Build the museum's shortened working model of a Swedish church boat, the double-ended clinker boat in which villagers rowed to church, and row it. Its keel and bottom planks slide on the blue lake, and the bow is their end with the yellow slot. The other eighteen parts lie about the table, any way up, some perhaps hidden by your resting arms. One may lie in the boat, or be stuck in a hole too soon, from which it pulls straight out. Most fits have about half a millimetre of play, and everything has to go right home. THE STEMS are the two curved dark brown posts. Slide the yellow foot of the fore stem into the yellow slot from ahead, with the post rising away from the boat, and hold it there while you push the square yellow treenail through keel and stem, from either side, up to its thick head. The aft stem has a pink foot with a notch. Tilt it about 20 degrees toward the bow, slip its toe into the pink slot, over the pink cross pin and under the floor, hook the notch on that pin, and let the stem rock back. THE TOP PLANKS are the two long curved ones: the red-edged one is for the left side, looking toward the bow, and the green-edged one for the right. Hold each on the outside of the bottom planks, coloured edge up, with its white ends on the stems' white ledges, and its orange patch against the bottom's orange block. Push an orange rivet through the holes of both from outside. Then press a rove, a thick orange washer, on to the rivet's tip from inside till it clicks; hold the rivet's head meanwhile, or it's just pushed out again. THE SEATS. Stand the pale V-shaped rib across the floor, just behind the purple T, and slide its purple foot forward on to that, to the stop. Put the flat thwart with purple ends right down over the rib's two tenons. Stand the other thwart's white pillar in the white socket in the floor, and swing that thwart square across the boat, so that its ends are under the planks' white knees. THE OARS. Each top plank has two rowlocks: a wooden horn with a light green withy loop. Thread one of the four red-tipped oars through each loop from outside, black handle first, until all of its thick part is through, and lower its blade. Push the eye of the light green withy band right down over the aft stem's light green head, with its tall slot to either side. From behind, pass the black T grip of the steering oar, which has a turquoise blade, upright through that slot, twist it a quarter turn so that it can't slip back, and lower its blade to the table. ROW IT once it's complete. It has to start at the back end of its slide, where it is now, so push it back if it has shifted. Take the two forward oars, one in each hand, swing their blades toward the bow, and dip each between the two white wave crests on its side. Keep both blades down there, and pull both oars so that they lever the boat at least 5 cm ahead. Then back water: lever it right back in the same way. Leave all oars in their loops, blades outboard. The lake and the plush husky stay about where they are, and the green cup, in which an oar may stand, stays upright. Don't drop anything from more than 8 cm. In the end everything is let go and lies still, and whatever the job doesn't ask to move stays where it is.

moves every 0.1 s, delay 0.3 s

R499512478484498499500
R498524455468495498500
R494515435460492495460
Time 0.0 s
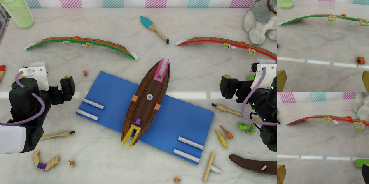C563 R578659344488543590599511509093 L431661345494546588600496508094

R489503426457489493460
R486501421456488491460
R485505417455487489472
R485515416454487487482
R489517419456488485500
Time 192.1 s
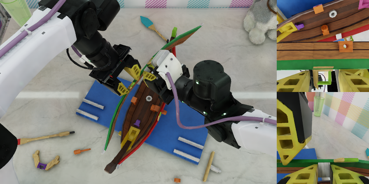C563 R505633335426526563560483578013 L496632322551584480560482578035

L494496497
L490491496497500501500
L489487497
L488484499
L489487501499500500500
L491490501
L494494500
L496498499
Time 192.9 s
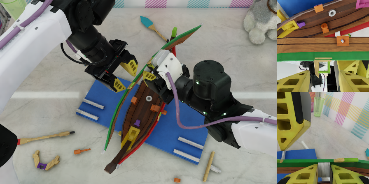C563 R505633335426525563560483578013 L494628322551584480560482578035

L497500496
L498501497
L498500498
L498500498
hold
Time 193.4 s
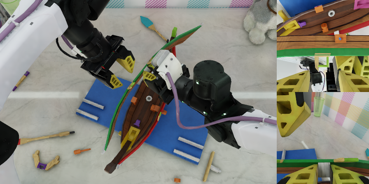C563 R505633335426525563560483578013 L492626323551584480560482578035

hold
hold
hold
hold
L499496500507509496500
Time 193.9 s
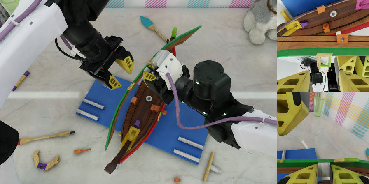C563 R505633335426526563560483578013 L492626323550584479560483578035

L497492500514517494500
L489494498523526491500
L483496495529532488500
L475501488534535487500
L472502486539537485500
L471508483541538485500
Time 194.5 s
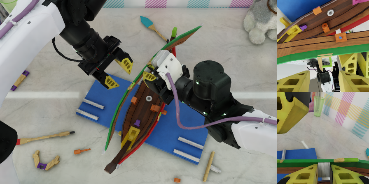C563 R505633335426526563560483578013 L491626323551583479568475569035

L471513484542539486500
L472519484543539487500
L472522484544539488500
L472524482545539490500
L471525483546538490500
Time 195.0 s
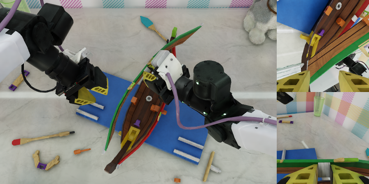C563 R505634335426526563560483578013 L475633313556581484582447520035

L472527483547538492500
L472530483547538493500
L474532484548538495500
L475532484549537496500
L477533486549536498500
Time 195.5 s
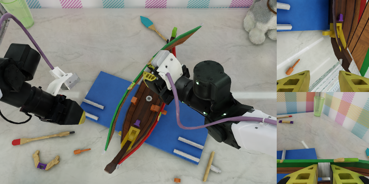C563 R505634335426526563560483578013 L461646303561579493572441463035

L479534487549535499500
L483533490546532501500
L486533492544529502500
L494527496537524502500
L499522499531519502500
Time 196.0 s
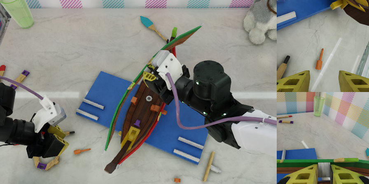C563 R505634335426526563560483578013 L450660295565576503549462422035

L505515499521513501500
L508512496513508500500
L507507497508505499500
L506504498505503499500
L505501500504502498500
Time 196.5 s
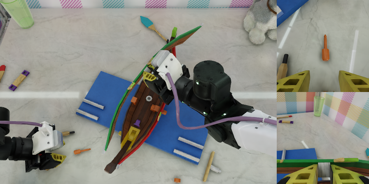C563 R505634335426526563560483578013 L446671290566574514526494404035

L505501498503501498500
L505501497502501498500
L505501497
L504501498
L503500499
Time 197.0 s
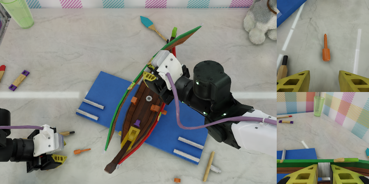C563 R505634335426526563560483578013 L446672290567573515523499403035

hold
hold
hold
hold
hold
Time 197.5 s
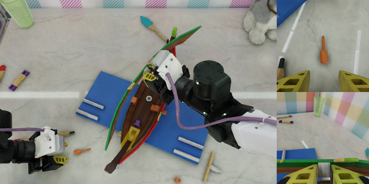C563 R505634335426526563560483578013 L447672290568572516523500403035

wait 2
L504505505501498500500
L507508509501495500500
L508509513502493500500
L504506516502492501500
L502505513502494501500
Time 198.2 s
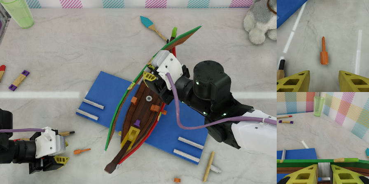C563 R505634335426526563560483578013 L448673290568572516522501402035

L502504509501496500500
L503505503499498500500
L503506501
L504506499498500500500
L503507498
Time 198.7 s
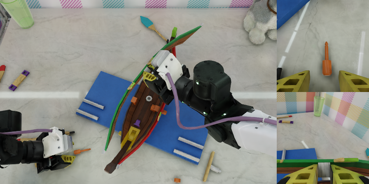C563 R505634335426526563560483578013 L451676291567571519525502403035

L501505500
L500504501497499501500
L499503502497498501500
L498503502498498501500
L497503502
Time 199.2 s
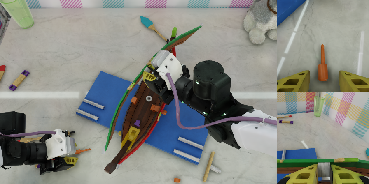C563 R505634335426526563560483578013 L453677291568571518524502403035

L497503502
L497503502
L498503502
L498502502
L498501501
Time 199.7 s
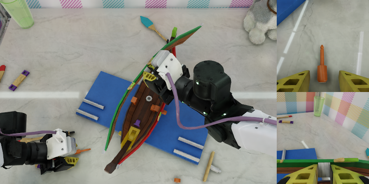C563 R505634335426526563560483578013 L453677290568571518524501403035

L498501501
L498501500
hold
hold
hold
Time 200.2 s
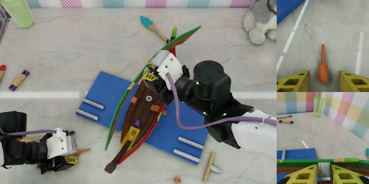C563 R505634335426526563560483578013 L453677291568572518525500403035

hold
L500500500500501500465
L500500500500501500465
L500500500500501500487
L500499500500501500490
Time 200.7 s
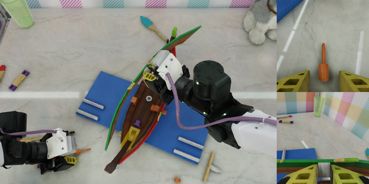C563 R505634335426526563560483578013 L453678291567572518525500403035

L500500500500501500490
L501499500500501500490
hold
hold
hold
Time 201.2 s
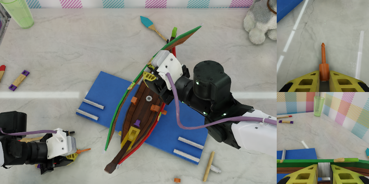C563 R505634335426526563560483578013 L453678291567572518525501403011

hold
R500505494491498492490 L501491494496500499490
R500510489482495484490 L502483488493500498490
R493503491477492479490 L502471489494500499490
R484494493477489479490 L502463490496500499490
R476505494477487480490 L502460494498500499490
R471528494475486480490 L501462495499500499490
R473561494474487480490 L501473497500500500490
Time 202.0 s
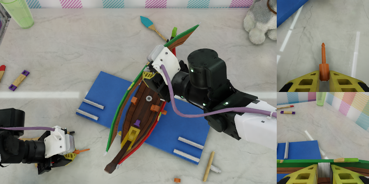C563 R505634335429539558558486580013 L453674290567572515525497403011

R477575494476488482490 L501481499501500500490
R485570493482491487490 L501491499
R487557494488493492490 L500495499
R490539494492494496490 L500496500
R491529495494495498490 L500496501
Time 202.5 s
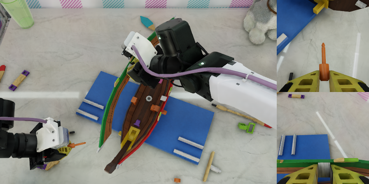C563 R495637339432561540546493588013 L453661291567572517524499403011

R492525495495495499490 L500496501
R493524495495496499490 L500496502
R494520494495496499490 L500496502
R495518494495496499490 L500497501
R495516494496496499490
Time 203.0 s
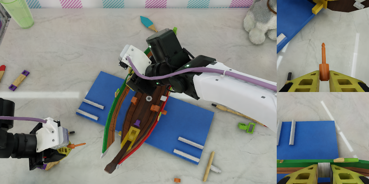C563 R493652339436570532543498590013 L453660290567572516524498403011

R495515494496497499490
R495515494496497499490
R495515494495497499490
R496513494496497500490
R497507496497498500490
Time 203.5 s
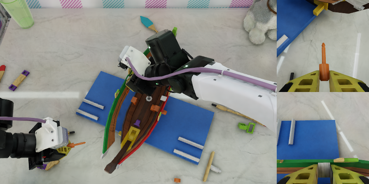C563 R493653339436570531542498591013 L453659291567572517524500403011

R498500497
R498499498
R499499499
hold
hold
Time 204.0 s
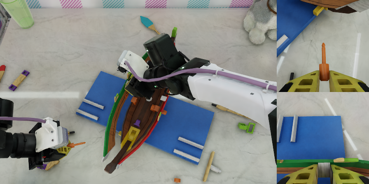C563 R492657337436572527540501592013 L453659291567572517524500403011

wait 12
R504501500
R507502500501500500490
R509502499
R510504496
R512505495
R513505495
R511500497501500501490
R508495499502500502490
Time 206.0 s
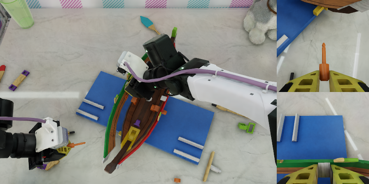C563 R492657337436572526539502592013 L453659291567572517524500403011

R505492500503500503490
R505492499503500503490
R505492499503500503490
R504491500503500503490
R503490501503500503490
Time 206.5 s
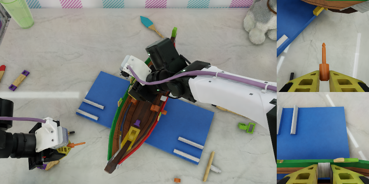C563 R494661335438574525540503592013 L453659291567572517524500403011

R502491502502500502490
R501495501
hold
R500502499
R499502499
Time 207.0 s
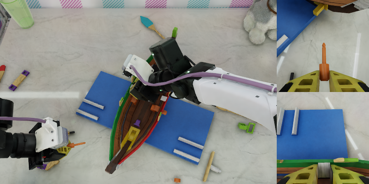C563 R495659335436572526540502592013 L453659291567572517524500403011

R499502499
R499502499
R499502499
R500502499
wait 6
R501503499
R503504498499500498490
R503503498
R502502499
R502502499
R502502499
R502502499
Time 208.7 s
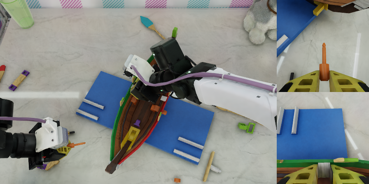C563 R496659335436572526540502592013 L453659291567572517524500403011

R502502499
R502502499
R502502499
R502501499
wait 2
L500503510506491502490
L500505519511481504490
L506493533524477502490
L509478546534476499490
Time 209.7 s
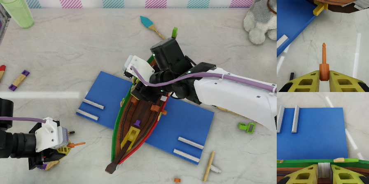C563 R496659335436573526539501592013 L453659291567572518525500403011

L515462562542488496490
L518453572546499496490
L519460574541515500490
L521469570537526505490
L523472564534536508490
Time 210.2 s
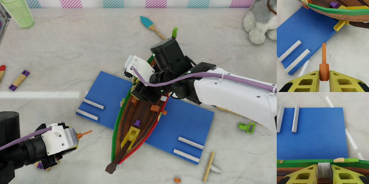C563 R496659335436573526539501592013 L459655299564560548539529412011

L525471559535541507490
L527480550534543505490
L529497538530543504490
L529517525523538502490
L529527518519533500490
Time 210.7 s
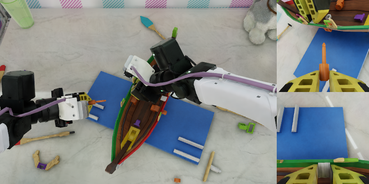C563 R496659335437573526539501592013 L468651322577551539508553415011

L527528508513525499490
L523525504510518498490
L516518501507512498490
L512515501504508498490
L509508504504506498490
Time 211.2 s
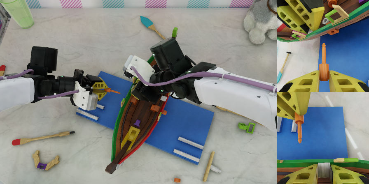C563 R496659335437573526539501592013 L477659333586547517476568431011

L507503505505504498490
L506500505505503497490
L506501504504503498490
L505501503503503498490
L505502503503503498490
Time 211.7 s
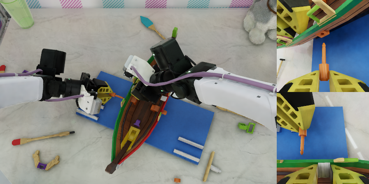C563 R496659335437573526539501592013 L479663332587547512472569433011

L504501503503502498490
L503500502502502499490
L502499502
hold
hold
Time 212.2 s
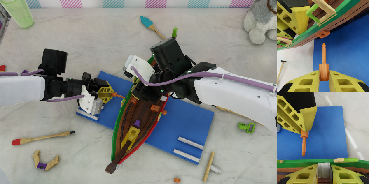C563 R496659335437573526540502592013 L480664332588546511472570435011

L499502498
L499502498
L499501498
L500502498
L499501498
L499501499
hold
L503501499500499500490
L505501499
L507502496
L507503494
L504504495
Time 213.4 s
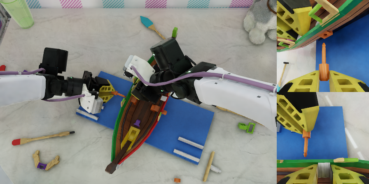C563 R496659335437573526540502592013 L481663333589545510471572437011

L501502498
hold
hold
hold
L498501500
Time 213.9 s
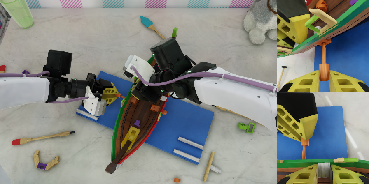C563 R496659335437573526540502592013 L483663331589544509471572436011

hold
L498500501
L499498502
L499497502
L500496502
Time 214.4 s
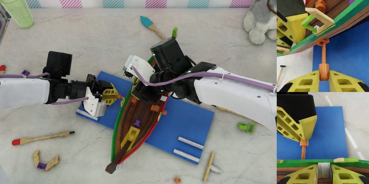C563 R496659335437573526540502592013 L483664331589544509472571435011

L500496501
L500498500
hold
hold
hold
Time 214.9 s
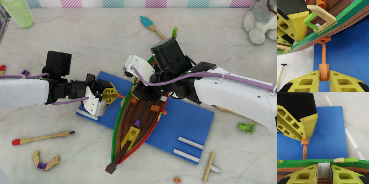C563 R496659335437573526540502592013 L483664331589545511472571436011

L502499500499501499490
L504499500
L506499499
L507500498
L505500499
L502500500
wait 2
L504500500
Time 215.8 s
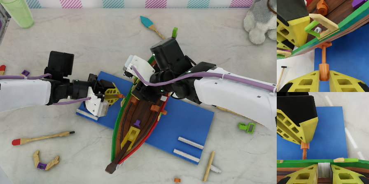C563 R496659335437573526540502592013 L485664331589545510472571436011

L506499500500499499490
L508500498
L508499497
L506499498
L504499499
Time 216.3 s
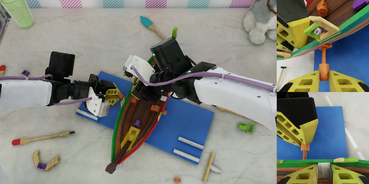C563 R496659335437573526540502592013 L486664330589544510472571435011

L503499499
L503499499
L503499499
L503499499
L503499499
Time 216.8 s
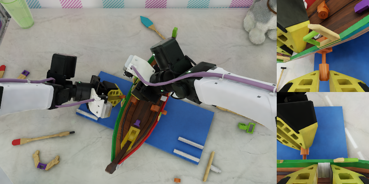C563 R496659335437573526540502592013 L487664330589544511473571435011

L503499499
L503499499
L502500499
hold
hold
hold
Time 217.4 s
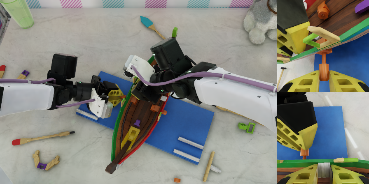C563 R496659335437573526540502592013 L487664330589544511473571435011

hold
R500500500500500500514
R500501500500500500514
R500500500500500500512
hold
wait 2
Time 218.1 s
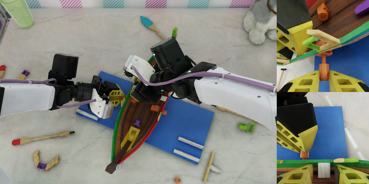C563 R496659335437573526540502592026 L488664330589544511473571436011

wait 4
L503499499
L506499500
L507499499
L509499498
L511500497
L511500495
L508500497
L506500498
L504500498
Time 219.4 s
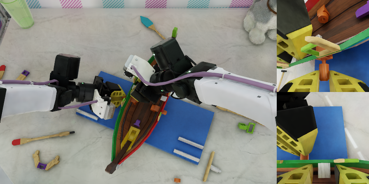C563 R496659335437573526540502592026 L489664329589544511473572436011

L504500498
L504500499
L503500499
L502500499
hold
